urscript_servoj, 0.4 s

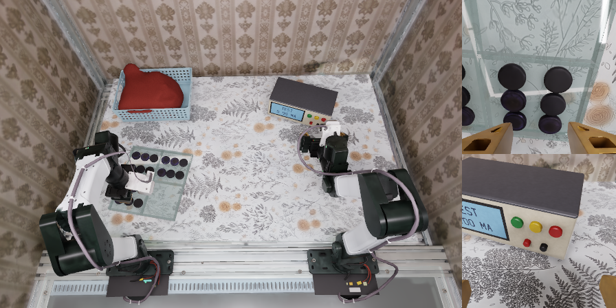R joints 7 89 23 44 8 3, 395 -282 92, 93 -3 -36, -3 -100 1, 93. L joints 11 76 50 -62 1 107, 209 347 80, 5 -1 -100, -100 9 -5, 40. Camera -156 -6 944, 49 3 -87, 0 -100 -4
servoj([0.1150, 1.5508, 0.4070, 0.7760, 0.1346, 0.0517]) # right
rq_move(0) # right
servoj([0.1897, 1.3179, 0.8805, -1.0836, 0.0139, 1.8716]) # left
rq_move(144) # left

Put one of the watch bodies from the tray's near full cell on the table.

servoj([0.1849, 1.3214, 0.8962, -1.1471, 0.0004, 1.8876]) # left
rq_move(146) # left
